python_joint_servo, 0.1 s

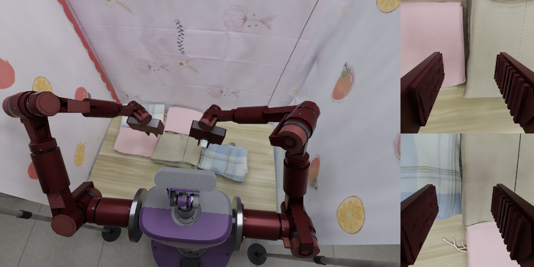R joints -111 -104 147 -103 -11 -47 72, 390 -30 173, -6 14 -99, 16 98 13, 39. L joints 131 -79 -112 -105 -142 31 -31, 434 243 159, 9 -8 -99, -15 -99 7, 39. Camera -89 -45 1228, 45 3 -89, 8 -100 1
right.servo_j([-1.934, -1.812, 2.570, -1.800, -0.185, -0.818, 1.255])
right.gripper.move(0.039)
left.servo_j([2.293, -1.385, -1.950, -1.834, -2.475, 0.543, -0.550])
left.gripper.move(0.039)

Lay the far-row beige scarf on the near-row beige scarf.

finish()
